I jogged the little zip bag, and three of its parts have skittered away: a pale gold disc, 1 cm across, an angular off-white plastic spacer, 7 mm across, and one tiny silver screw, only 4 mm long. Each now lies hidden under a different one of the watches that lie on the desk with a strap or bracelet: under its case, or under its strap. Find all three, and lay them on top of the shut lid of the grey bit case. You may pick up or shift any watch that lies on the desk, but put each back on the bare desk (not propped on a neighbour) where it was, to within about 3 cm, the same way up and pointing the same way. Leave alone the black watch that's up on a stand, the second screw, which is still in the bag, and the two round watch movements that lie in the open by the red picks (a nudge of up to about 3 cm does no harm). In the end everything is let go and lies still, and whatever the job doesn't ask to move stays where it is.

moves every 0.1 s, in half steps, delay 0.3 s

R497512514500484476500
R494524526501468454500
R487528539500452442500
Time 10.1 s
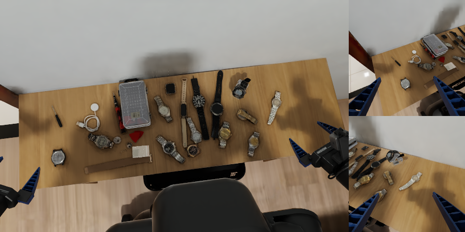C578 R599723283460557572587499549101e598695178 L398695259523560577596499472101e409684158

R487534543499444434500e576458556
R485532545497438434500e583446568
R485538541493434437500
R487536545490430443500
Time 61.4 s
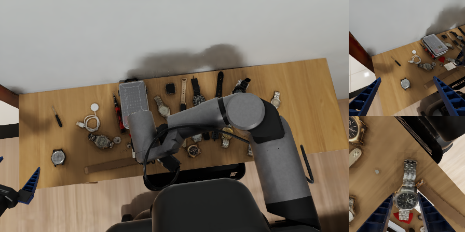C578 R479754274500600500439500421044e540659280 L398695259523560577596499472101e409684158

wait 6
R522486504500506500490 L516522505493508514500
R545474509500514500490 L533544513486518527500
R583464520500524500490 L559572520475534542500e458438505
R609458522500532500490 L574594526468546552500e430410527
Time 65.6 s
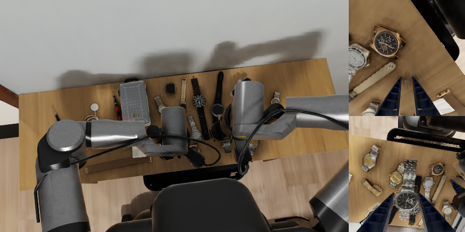C578 R539730285500600500404500472044e599636269 L497759277500600499443500418018e438671267

L496504502500500500495e504478506
L496504502500500500495e504478506
L494504502502500500495
L496504502500500500495
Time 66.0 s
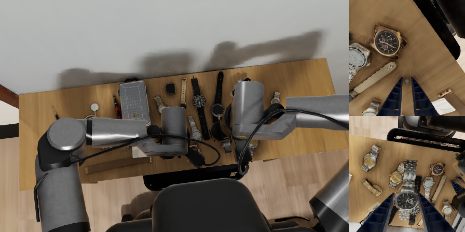C578 R539730285500600500404500472044e599636269 L497759278500600500443500418013e438668268

L496504502500500500495
L498504502500498500495
L496502500500498500495
L496502500500498500495
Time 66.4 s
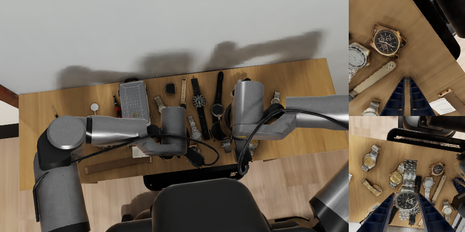C578 R539730285500600500404500472044e599636269 L497759278500600500442500418005e439666269

L496502500500500500495
L498502500500500500508
hold
L498478500
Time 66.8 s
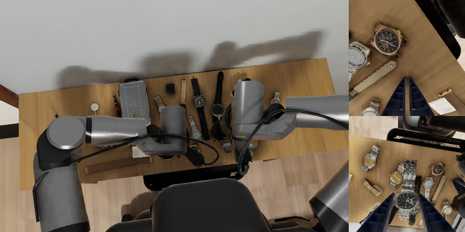C578 R539730285500600500404500472044e599636269 L497759278500600500443500418005e438666269

L498456500
L486422523
L467402540e468418502
L438434574e454432493
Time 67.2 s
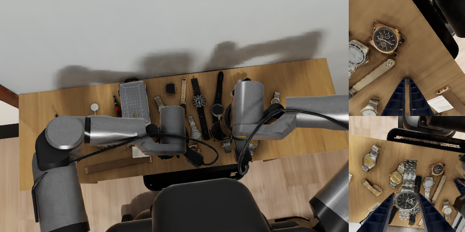C578 R539730285500600500404500472044e599636269 L496755277500600499443499418005e436662269

L419474596
L407496595
L413498590
L430504573
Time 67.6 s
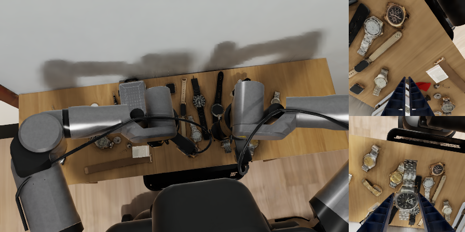C578 R539730285500600500404500472044e599636269 L482743293500600500442500419005e429653268

L447510558
L474518530
L493520510e506498502
L504512500e508494503
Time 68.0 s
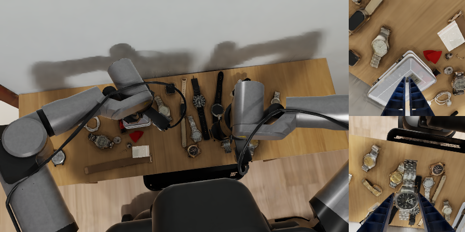C578 R539730285500600500404500472044e599636269 L468744307500600500442500418005e424653266

hold
hold
hold
hold
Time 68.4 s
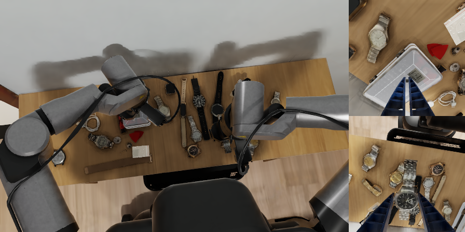C578 R539730285500600500404500472044e599636269 L467747308500600500443500418006e425653266

R474514496500490500490 L502498500502500500514
R449528490500480500490 L502498500502500500510
R419544482500468500490 L488482495
R401556477500460498490 L475468488
R394560472498458498490 L440472469
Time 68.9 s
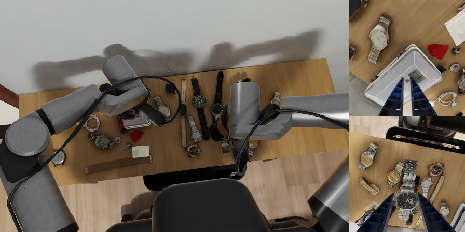C578 R534733284499600501406500465044e593638273 L468746308500600500443500418016e423652265

R396558474498458500490 L411482451
R397558476500458500490e398562522 L390490442500498500540
R399558476500460500490e399564510 L388494437498500500540
R421554478498470500490 L386494437498500502529
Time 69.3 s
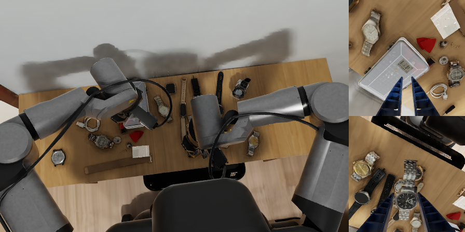C578 R513744280500600501421500438044e574647281 L456741302500600501443501418016e414648259

R443548486498480500490 L388494437500498502510
R472538494500490498490 L398494442
R490528497 L408496447
R500516498500500500514 L433498461
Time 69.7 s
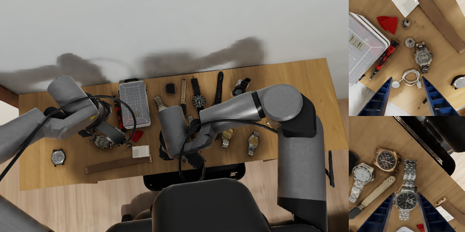C578 R496755276500600501438500421044e558656283 L433739290500600501442500418059e398643244

R502506498498502500509 L450498468
L477500482e486504473
L493502491e493508487
L502502496
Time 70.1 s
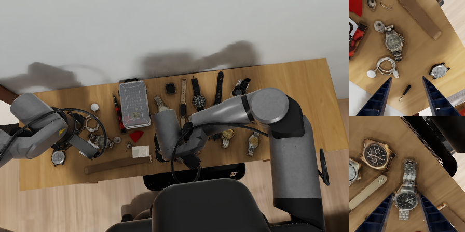C578 R495758276500600501439501421053e554659283 L418738282499600501442500418059e390640232

hold
hold
hold
R500474500
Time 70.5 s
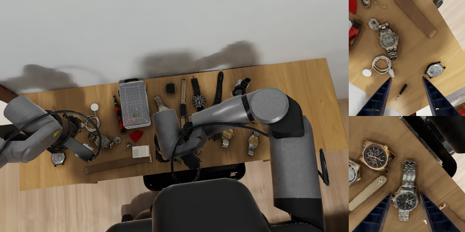C578 R495759276500600500439500421053e555659283 L417738281500600500443500418059e389640230

R500448500
R495414520502504502500
R493396536502510502500
R486454583502526502500
R481520621502540500500
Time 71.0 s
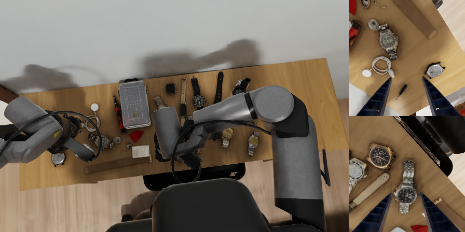C578 R495749276501600499437500422053e555655283 L417738281500600500443500418059e389640230

R485546619500544500500
R486544603500538500500
R490534577500528500500
R490524553500520500500
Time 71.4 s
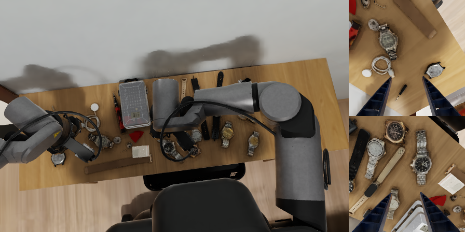C578 R492747297500600501421500439053e554654283 L417738281500600500443500418059e389640230

R492512525498510500500
R496504506
hold
R498500496
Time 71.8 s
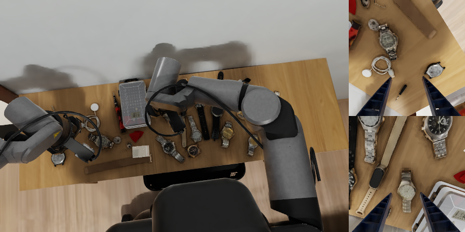C578 R491752310500600500412500452053e548659282 L417738281500600500443500418059e389640230

R498500496
hold
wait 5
R500518500
R500538500
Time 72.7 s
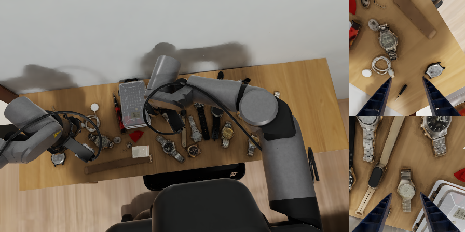C578 R491752309500600500412500452053e547660282 L417738281500600500443500418059e389640230

R502540500
R502530500
R502514502502500500475
R502506502502500500475
R502502502500500500488
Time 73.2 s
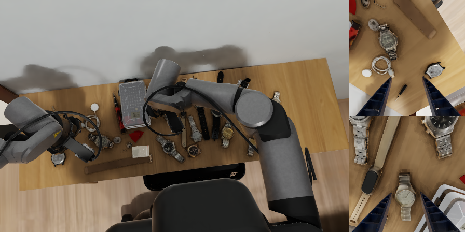C578 R490758309500600500412500452053e546663281 L417738281500600500443500418059e389640230

R504502504500500500490
R502502502500500500490
R502502502500500500490
hold
